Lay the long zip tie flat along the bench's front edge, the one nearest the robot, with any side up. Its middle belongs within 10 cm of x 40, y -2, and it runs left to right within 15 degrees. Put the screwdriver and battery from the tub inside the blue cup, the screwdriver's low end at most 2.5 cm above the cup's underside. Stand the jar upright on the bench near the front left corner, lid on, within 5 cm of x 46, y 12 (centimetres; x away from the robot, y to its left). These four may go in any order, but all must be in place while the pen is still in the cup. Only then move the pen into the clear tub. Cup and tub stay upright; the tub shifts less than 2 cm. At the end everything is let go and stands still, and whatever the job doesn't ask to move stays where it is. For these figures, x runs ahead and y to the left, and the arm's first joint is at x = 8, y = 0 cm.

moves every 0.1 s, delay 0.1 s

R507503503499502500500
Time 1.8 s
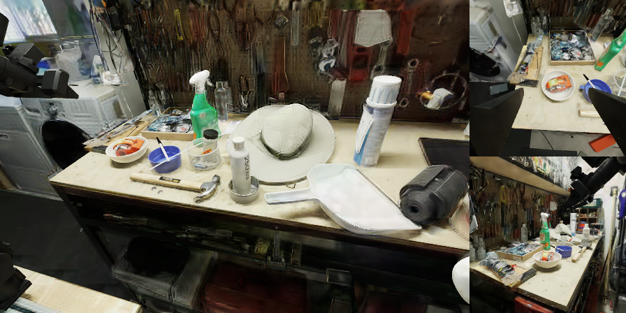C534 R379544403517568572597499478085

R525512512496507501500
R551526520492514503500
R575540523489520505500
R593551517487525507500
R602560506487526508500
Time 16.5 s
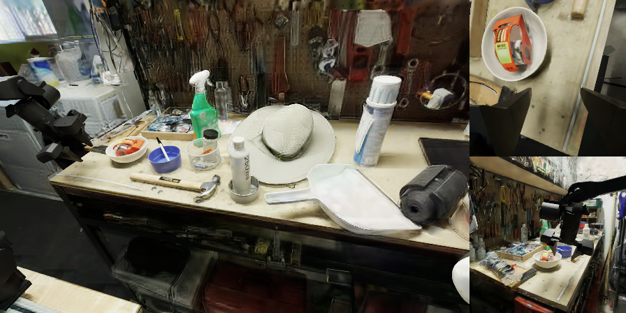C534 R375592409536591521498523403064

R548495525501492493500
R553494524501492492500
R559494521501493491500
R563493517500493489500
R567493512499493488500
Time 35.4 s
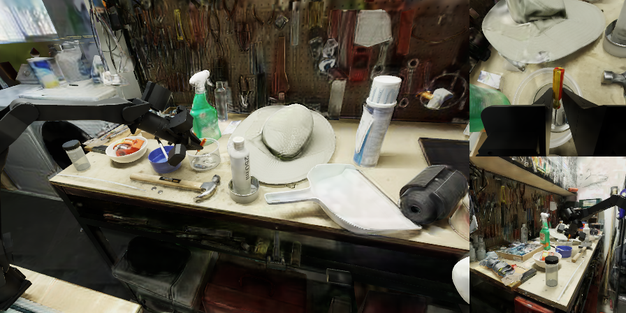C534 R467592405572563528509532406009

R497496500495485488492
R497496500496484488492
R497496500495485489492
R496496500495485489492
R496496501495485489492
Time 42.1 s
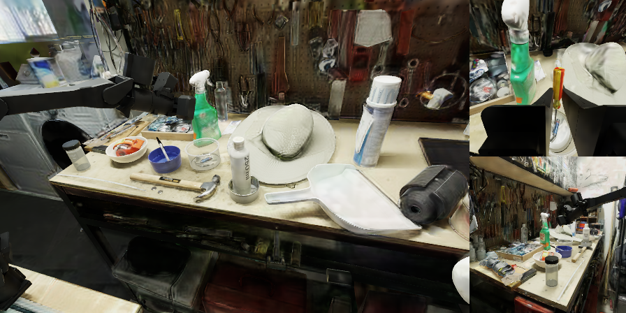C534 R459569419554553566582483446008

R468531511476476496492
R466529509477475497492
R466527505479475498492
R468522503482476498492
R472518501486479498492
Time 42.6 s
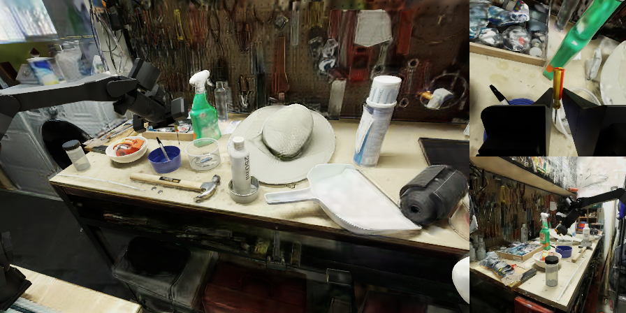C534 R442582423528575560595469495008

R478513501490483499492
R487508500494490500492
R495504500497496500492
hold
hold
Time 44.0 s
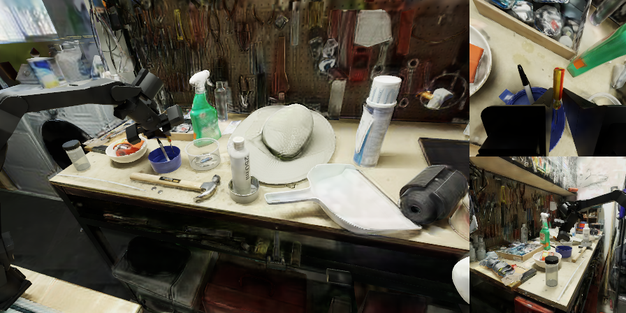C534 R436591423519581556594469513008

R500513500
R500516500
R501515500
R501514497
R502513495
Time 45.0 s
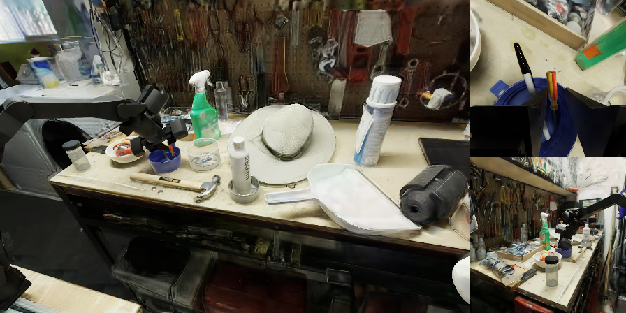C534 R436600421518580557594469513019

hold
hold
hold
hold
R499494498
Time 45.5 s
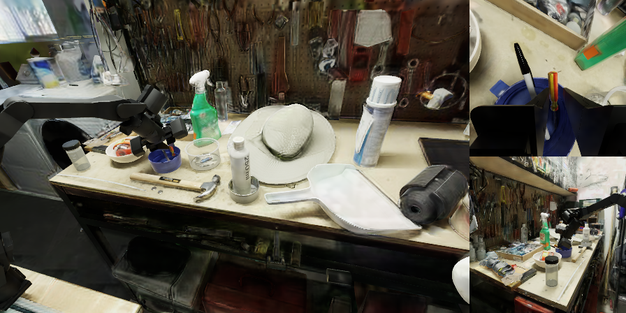C534 R436599421518580557594469513018

R498490496
R498486495
R499484495
R498485495
R498491497
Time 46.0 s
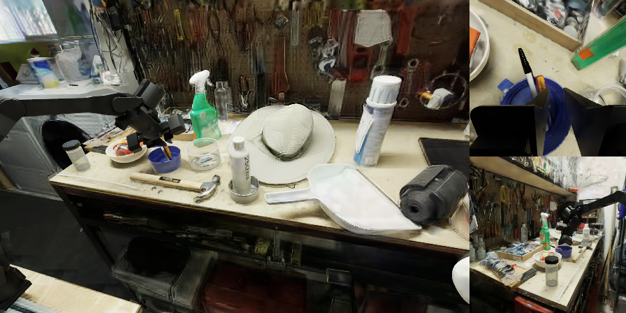C534 R436594419518580557594470513018

R499490498
R499487498
R499485498
R499485497
R499489498
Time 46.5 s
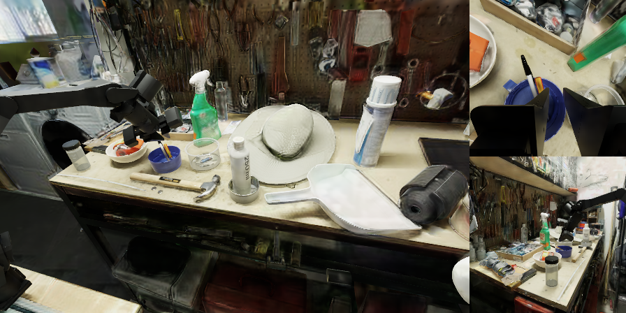C534 R435588418518580557594470513018

R499495499
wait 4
R502500500500501500500
R506502500500505502500
R512502501500511505500
R518503500500517507500
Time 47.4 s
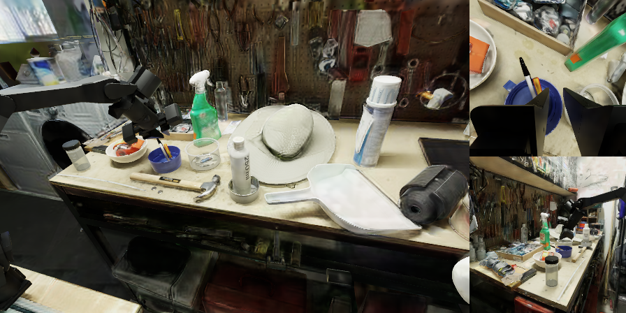C534 R437587418520581556596472507018

R522504498501522508500
R525505498502525509500
R528506497502528509500
R529506497503529509500
R530506495504530509500
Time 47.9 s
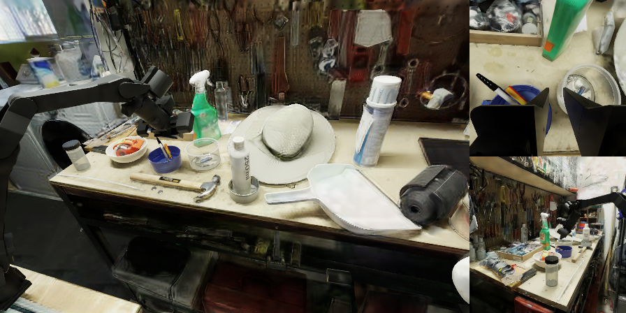C534 R450589417531583545592485464018

R529507495505531508500
R527507494505530507500
R524507494505527506500
R521505494505524505500
R518505494504520504500
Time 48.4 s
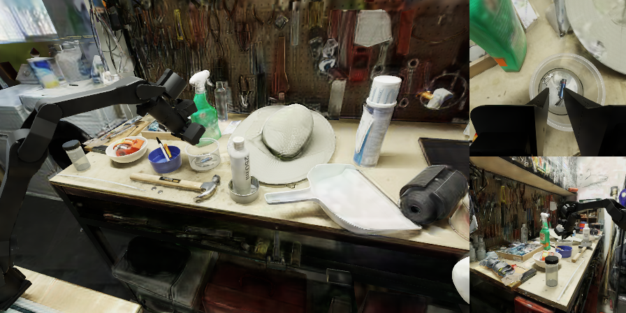C534 R463593414542585533565498424018

R513504496503515502500
R508502497502509501500
R503501499501504500500
hold
hold
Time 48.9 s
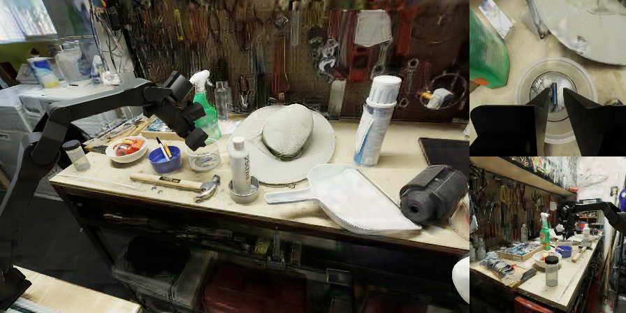C534 R467595412545585529554500416018

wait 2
R502505500500500501500
R503511501499500502500
R502515502498500502500
R503516502498500502500
R502513501
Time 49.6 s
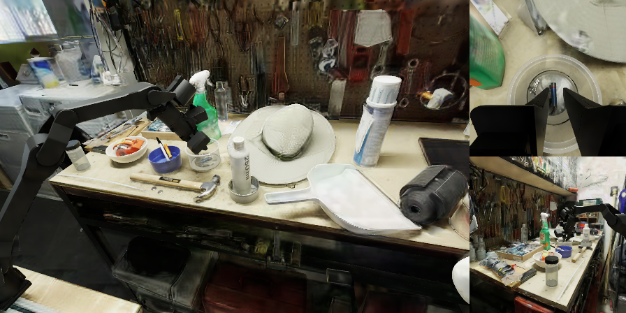C534 R468599412543586527553500415018

R503513502499500501500
R503514502498500502500
R504513503
R503511502
R503511502499500501500
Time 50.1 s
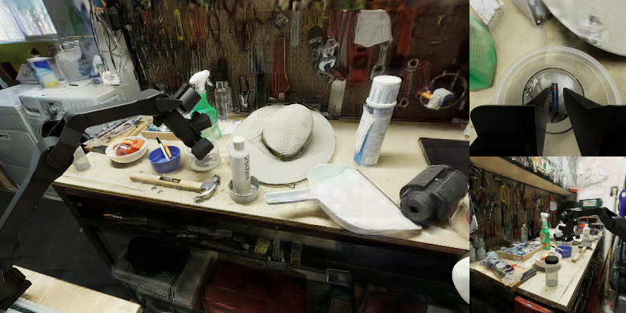C534 R469606413541587525553500415018

R503512502
R499511501498500502500
R496507499498499503500
R494504497498500503500
R493505496498500504500
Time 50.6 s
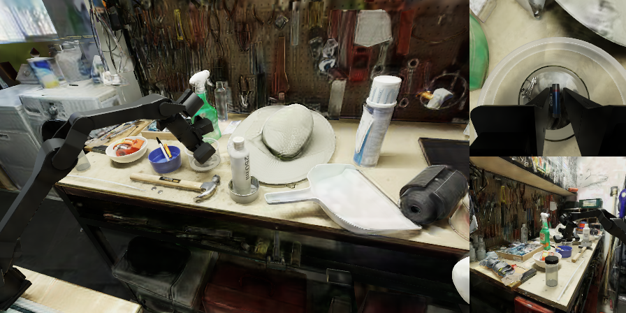C534 R469609413539589524553499415018

R495503498499500503495
R498502499499499501495
R500502500500500501492
R500502500500500501495
R499501500500500500495
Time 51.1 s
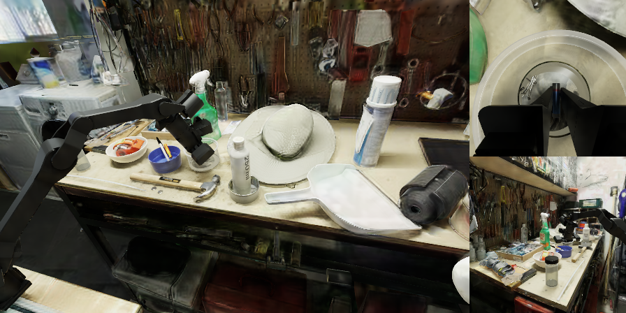C534 R467609412537590523553499415008

R499501501500500500495
R500502500499500500495
R500501500500500501495
R499501500500500500505
R503499503501500499500
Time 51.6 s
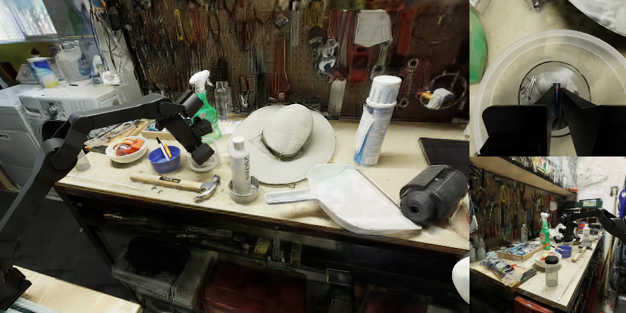C534 R467609412537590523553500415007

R507496503501500497500
R505491503502500497500
R503487502502500497500
R501485501502500497500
R500482500502500497500
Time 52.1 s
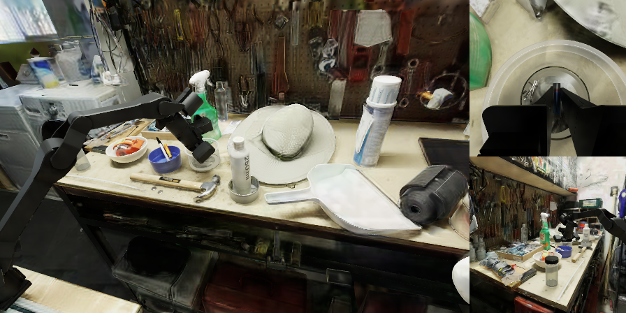C534 R469606413541587526553500415007

R499483499502500497500
R498483499502500497500
R498482499502500498500
R498482499502500498500
R498482499502500497500
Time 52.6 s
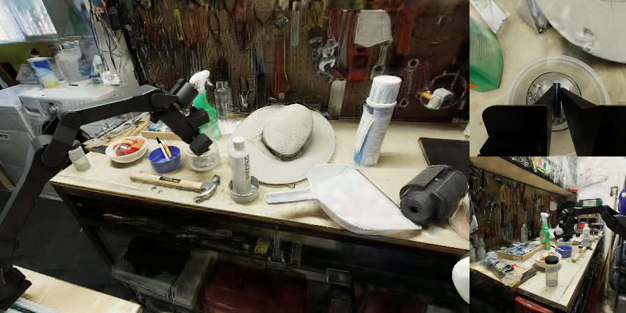C534 R468599413544585528553500415007

R498483499503500497500
R499488499
R499487499502500498500
R498484499502500497500
R498483498502500498500
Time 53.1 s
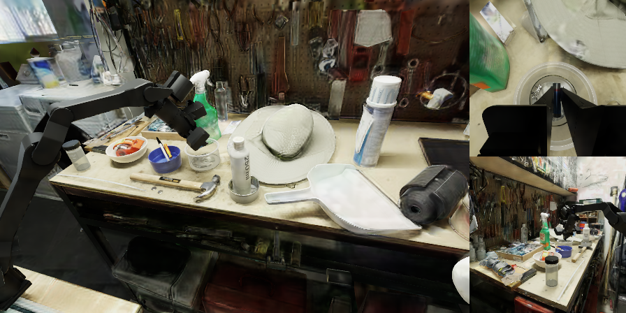C534 R468592412547583531553501415007

R498482499502500498500
R498486499
R499492499
R500496500
R501497500
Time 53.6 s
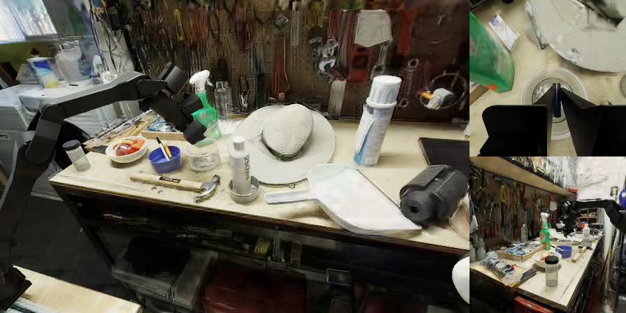C534 R467588412548582532553501415007

R501497500
R500498500
hold
hold
hold
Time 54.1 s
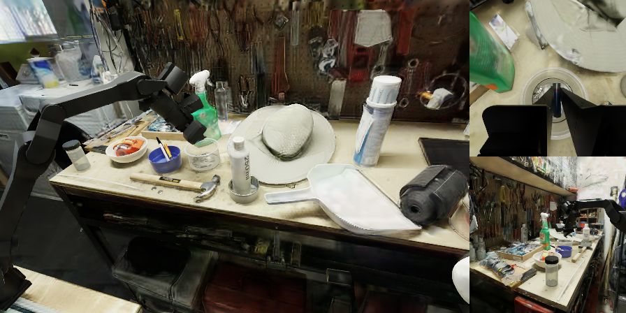C534 R467587412548581532553502415007

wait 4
R499500500500499499500
R497501500498496499500
R493503501495493499500
R489504501491489499500
R485504501489485498500
R482505500487481498500
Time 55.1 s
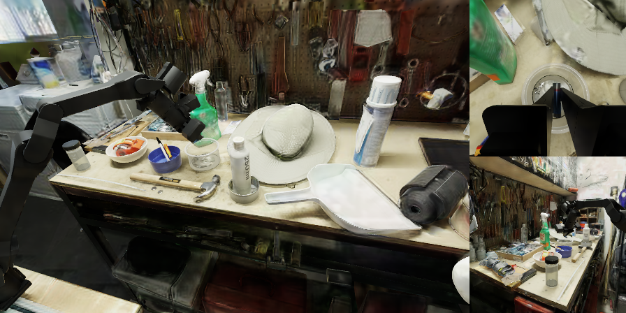C534 R462588413545584531568491427007

R480506500486478498500
R478506499484476498500
R476506499484474498500
R475505499484472498500
R474506498484471499500
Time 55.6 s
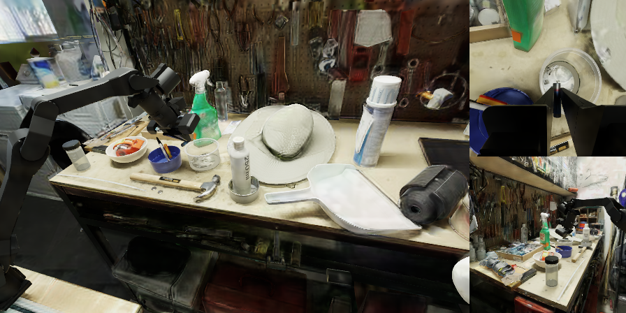C534 R452590413534590527590477462007

R473505497484470498500
R472505497485470499500
R474503496486470499500
R476503495488472500500
R477502495489473500500
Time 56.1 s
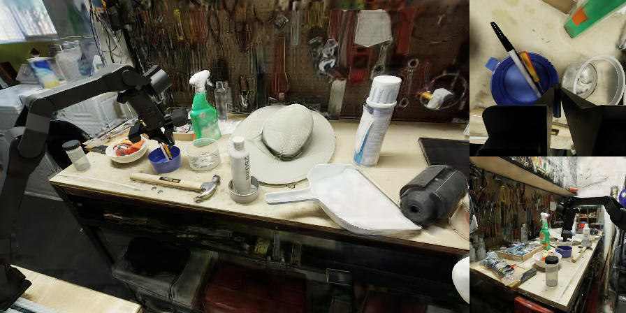C534 R439592412522595520595474518007

R478502495490474500500
R481501495492477500500
R484502496493480501500
R487501496494484501500
R490501497496488500500
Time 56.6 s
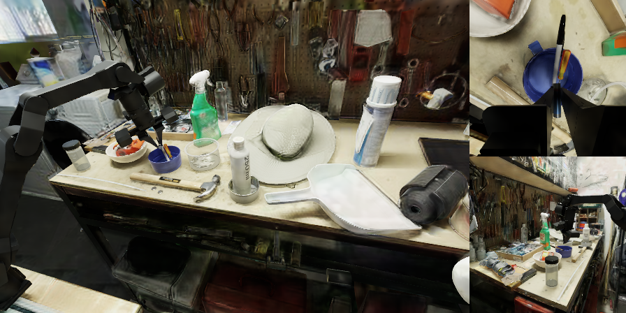C534 R430592410513598515582481554007

R495501498498493500500
R497501499
hold
hold
hold
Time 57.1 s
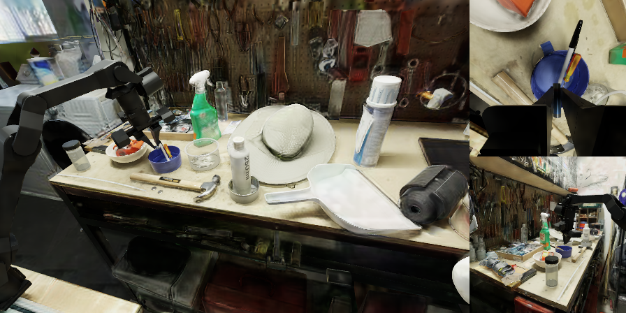C534 R428592409512598514578482560007

hold
R501506500
R501512501
R501515502499500501500
R501513502
R501512501
R501514501
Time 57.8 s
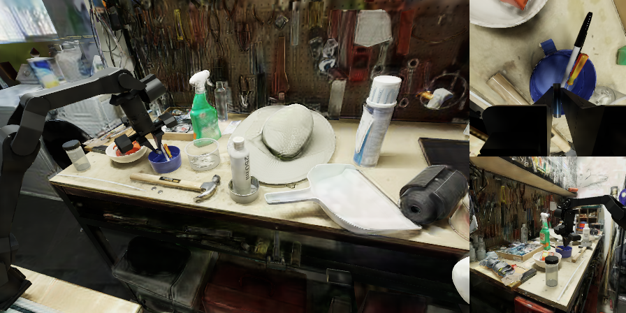C534 R428598410511599513579483560007

R501514502
R501511502
R501512501
R501513501
R500514501
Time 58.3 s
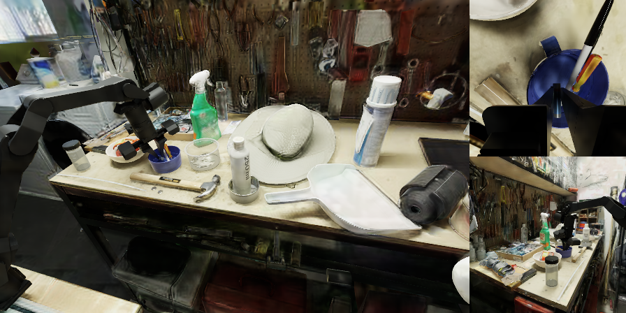C534 R429604410511599513579483560007

R501513502
R500508501499500500514
R500503501499500500511
R500500500500500500507
hold
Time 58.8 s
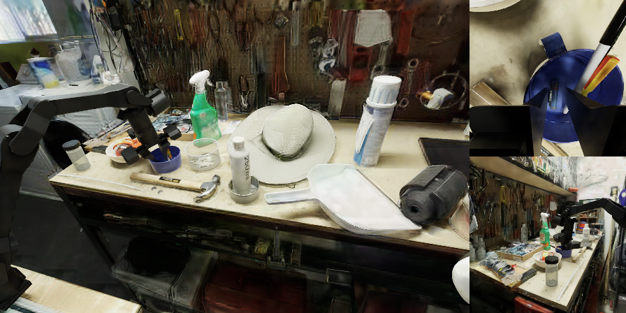C534 R429608410511599513579484560015

hold
hold
hold
R499493500
R499488499
R499485499
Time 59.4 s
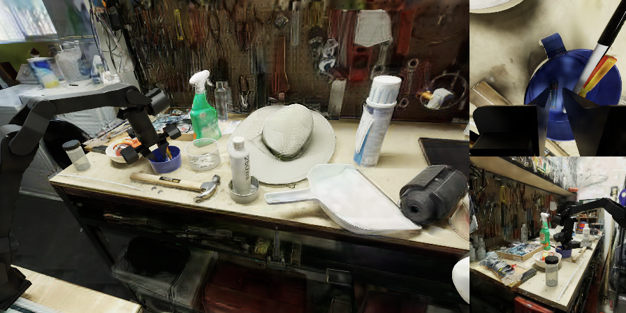C534 R429605410511599513579483560016

R499486498
R499485498
R499488498
R499488499
R499486499
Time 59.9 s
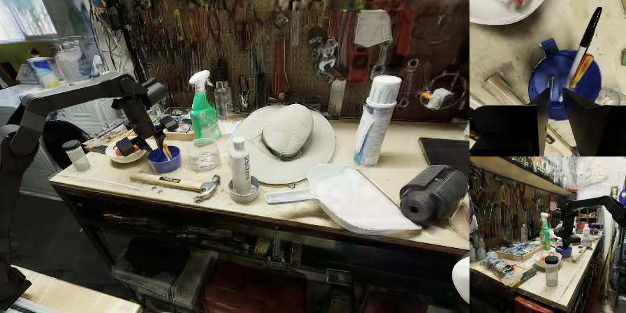C534 R429598410511599513579483560016

R499486499
R498485498
R498488498
R499494499
hold
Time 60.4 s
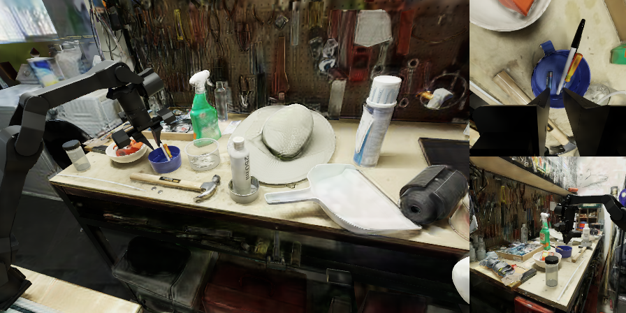C534 R428592409511599513579483560016

hold
hold
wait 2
R499500506503501500500
R497499513506503500500
R497500513506503500500
